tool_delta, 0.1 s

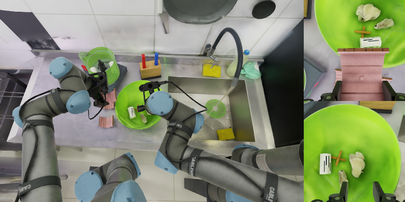R -4 775 306, -10 93 35, 96 0 27, 40. L -227 777 348, 28 96 6, 20 0 -98, 60. Camera 1223, 0 92 39, 100 0 0

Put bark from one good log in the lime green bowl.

R503544446498503505501 L568502517502501492460
